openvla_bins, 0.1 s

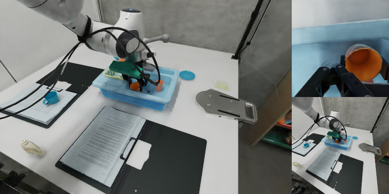R -48 -46 746, 0 71 71, -90 -31 31, 57. Camera 559, 0 -73 -69

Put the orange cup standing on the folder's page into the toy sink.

128 128 128 128 127 128 205
